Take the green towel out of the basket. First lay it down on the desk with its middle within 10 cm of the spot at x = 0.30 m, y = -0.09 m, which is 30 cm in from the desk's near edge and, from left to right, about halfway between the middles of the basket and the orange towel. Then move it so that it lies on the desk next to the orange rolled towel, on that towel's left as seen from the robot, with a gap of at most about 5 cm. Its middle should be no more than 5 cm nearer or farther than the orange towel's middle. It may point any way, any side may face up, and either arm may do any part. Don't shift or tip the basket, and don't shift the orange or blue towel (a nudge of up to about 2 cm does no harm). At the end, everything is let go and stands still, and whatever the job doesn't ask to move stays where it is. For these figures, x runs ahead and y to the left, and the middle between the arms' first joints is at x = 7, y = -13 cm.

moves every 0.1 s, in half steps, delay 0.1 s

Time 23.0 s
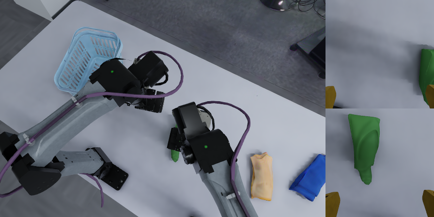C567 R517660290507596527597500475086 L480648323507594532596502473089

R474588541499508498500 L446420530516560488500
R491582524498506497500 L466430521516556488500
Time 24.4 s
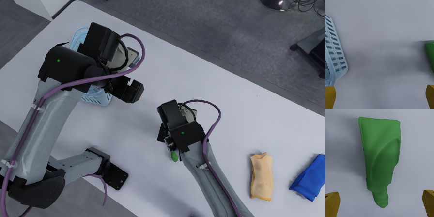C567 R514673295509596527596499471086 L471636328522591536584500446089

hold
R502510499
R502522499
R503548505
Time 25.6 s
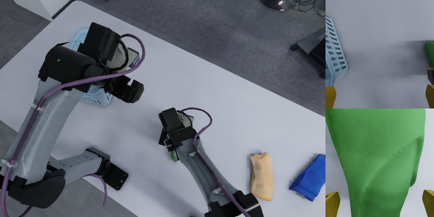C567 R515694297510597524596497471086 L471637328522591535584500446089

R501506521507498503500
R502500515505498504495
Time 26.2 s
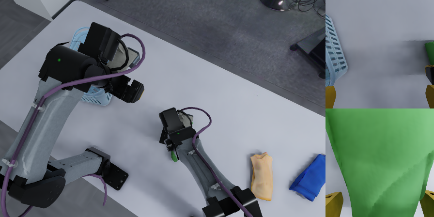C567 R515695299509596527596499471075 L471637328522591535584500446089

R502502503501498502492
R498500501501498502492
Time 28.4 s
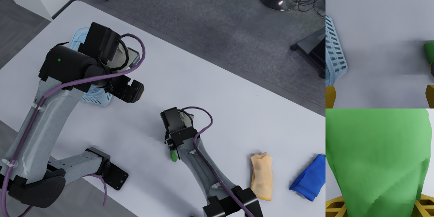C567 R515695299509596526596499472045 L471637328522591535585500447089

R499390503
R499382505
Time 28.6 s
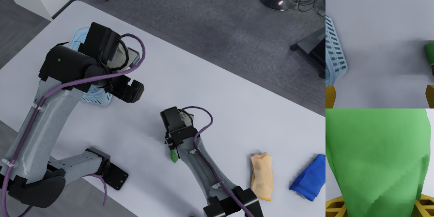C567 R515690300509596525596498472045 L471637328522591535585500447089

R501388502
R505424492
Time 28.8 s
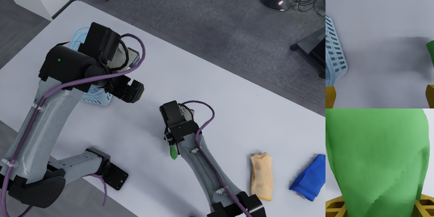C567 R515684302509596527596500472045 L471637328522591535585500447089

R504452488
R504464491
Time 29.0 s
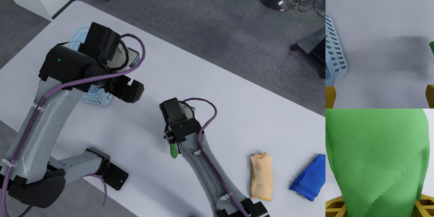C567 R515682300509596526596498472045 L471637328522591535585500447089

R501464497
R501462502505500501500
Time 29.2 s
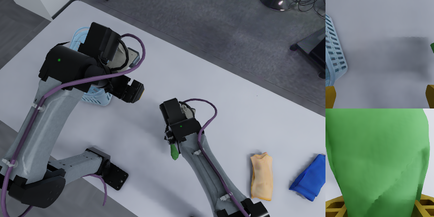C567 R515682300510597524596497472045 L471637328522591535585500447089

R500462504507500503500
R499464505508500502500
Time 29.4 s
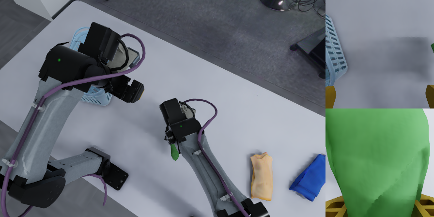C567 R515681299510597524596498472045 L471637328522591535585500447089

R499472505507500503500
R499486503
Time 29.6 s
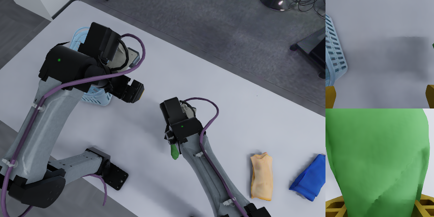C567 R515678300508596527596500472045 L471637328522591535585500447089

hold
R500504500
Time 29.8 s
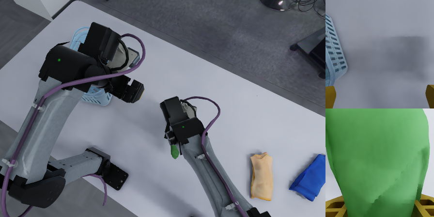C567 R515677300508596528596500472045 L471637328522591535585500447089

R500504500
R498504501
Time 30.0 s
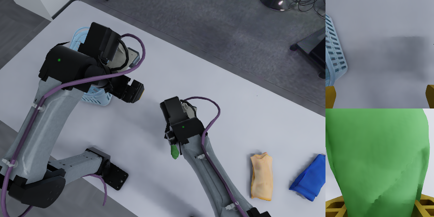C567 R515677300508596527596500472045 L471637328522591535585500447089

R498504501
R498504501
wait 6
R502504499
R502504499
hold
hold
R513502495
R526502489
R561500473499496498500
R594498455499492498500
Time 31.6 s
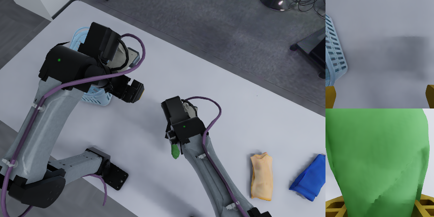C567 R520678298509596525595499470045 L471637328522591535585500447089

R619490442502488499500
R626480446506484499500
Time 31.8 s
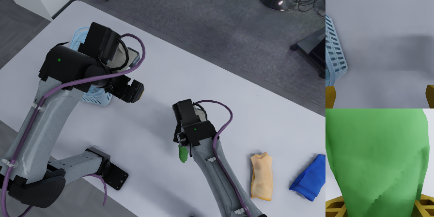C567 R528678294509597524595499469045 L471637328522591535585500447089

R627482447506478499500
R624490447504474500500
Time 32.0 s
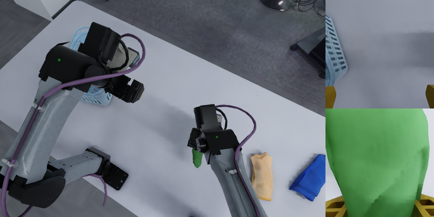C567 R540676290509596525595499469045 L471637328522591535585500447089

R620498444503472501500
R617500442502470499500
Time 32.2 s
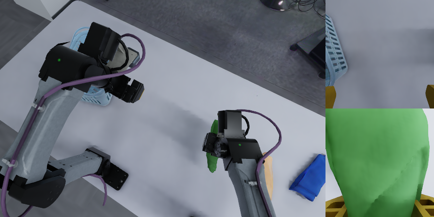C567 R552675286509596526595499470045 L471637328522591535585500447089

R594526451502470499500
R570552458502470499500
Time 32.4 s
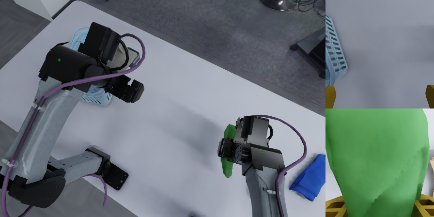C567 R564677280508597524596499472045 L471637328522591535585500447089

R532580476503472501500
R511588498507478500500
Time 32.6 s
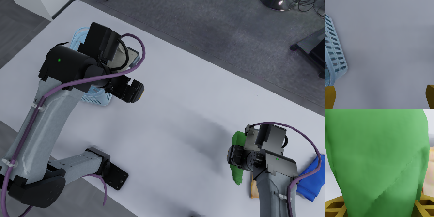C567 R567681276506597522597499475045 L471637328522591535585500447089

R500574516511482498500
R501562521511488498500
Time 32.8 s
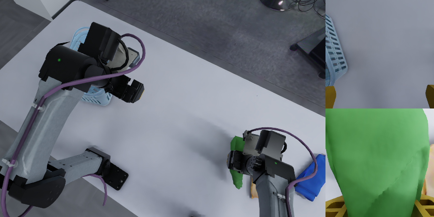C567 R567688276505597522598500479045 L471637328522591535585500447089

R502546522512490497500
R501540518512492497500
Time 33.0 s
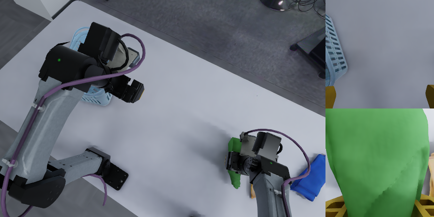C567 R567691277505597524598500480045 L471637328522591535585500447089

R499530514509494499500
R499522510507494500500
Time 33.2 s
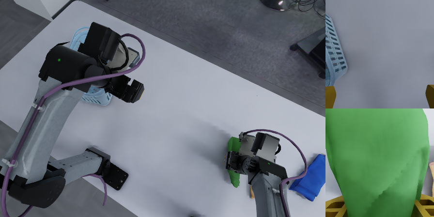C567 R567693277505597525598500480045 L471637328522591535585500447089

R498514508506494499500
R497512507504494500500
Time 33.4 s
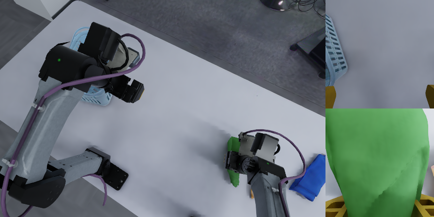C567 R567693278506596526598499481045 L471637328522591535585500447089

R495514503503494501500
R496514500503494501500
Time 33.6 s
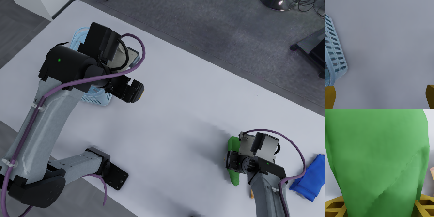C567 R567693278506596527598499481045 L471637328522591535585500447089

R496512500
R497508502
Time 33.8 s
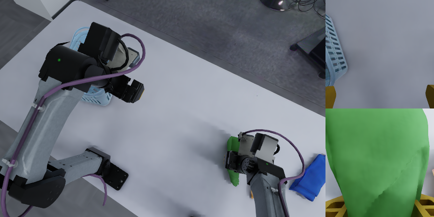C567 R567694278505596527598500482045 L471637328522591535585500447089

R499502503
hold
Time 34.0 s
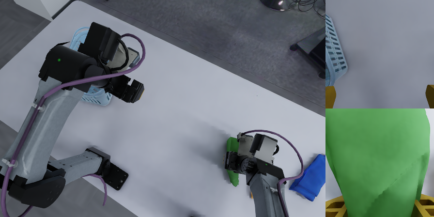C567 R567694278505596528599500483045 L471637328522591535585500447089

hold
hold
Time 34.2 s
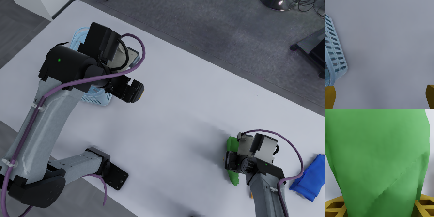C567 R567694279505596528599500484045 L471637328522591535585500447089

hold
R499500498500502500526
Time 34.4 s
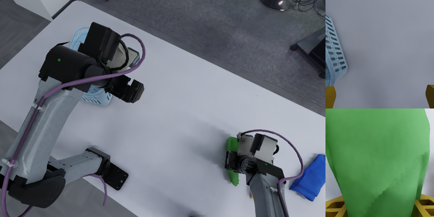C567 R567694278505596528599500484045 L471637328522591535585500447089

R499500498500502500526
R499500498500502500515
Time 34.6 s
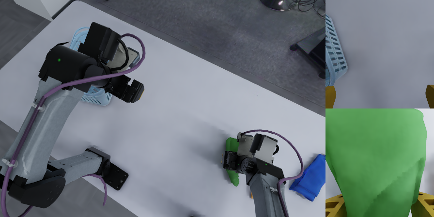C567 R567695278505596528599500484070 L471637328522591535585500447089

hold
hold
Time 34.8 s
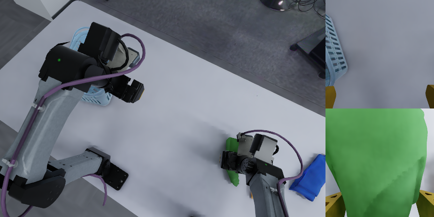C567 R567695278505596528599500484070 L471637328522591535585500447089

hold
R500478496
R499458491
R498412480
R498368473
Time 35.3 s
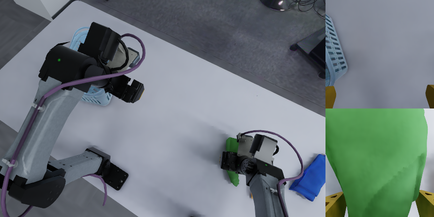C567 R566693277504596527599500484070 L471637328522591535585500447089

R505340462508500498500
R504338444511500498500
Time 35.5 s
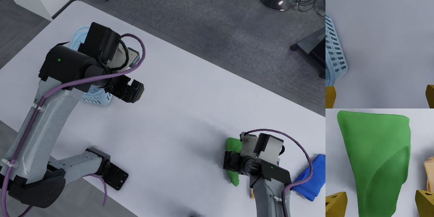C567 R568680277507594532598499482070 L471637328522591535585500447089

R498352422510498501500
R490358417508494502500
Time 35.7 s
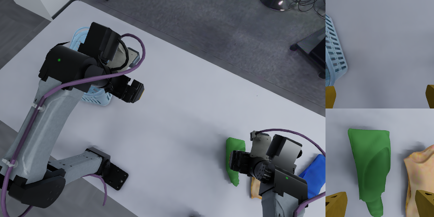C567 R570665272510592538598498480070 L471637328522591535585500447089

R487384431507492503500
R484410446505492504500
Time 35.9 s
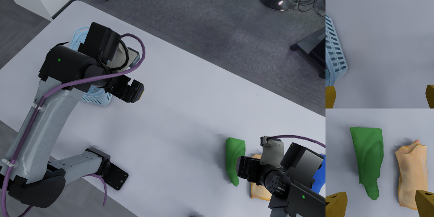C567 R571657268511591541598498479070 L471637328522591535585500447089

R480452463499490505500
R480474475496492505500
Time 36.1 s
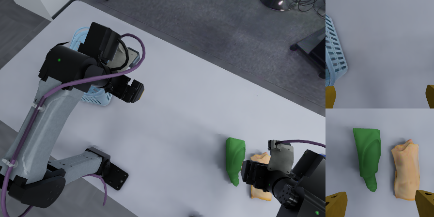C567 R570653266509591541598499480070 L471637328522591535585500447089

R484480484499492503500
R488478491
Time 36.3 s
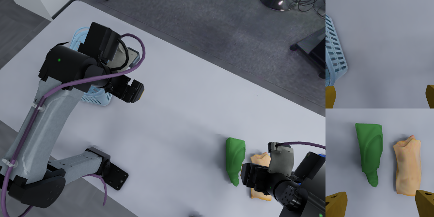C567 R569654264507592539598500481070 L471637328522591535585500447089

R491478493
R494476494
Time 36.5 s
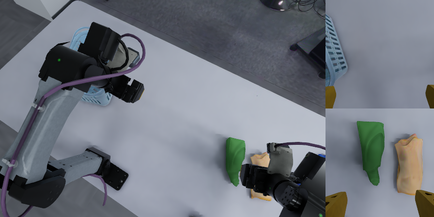C567 R569653264506592539598501482070 L471637328522591535585500447089

R495478496
R498484497
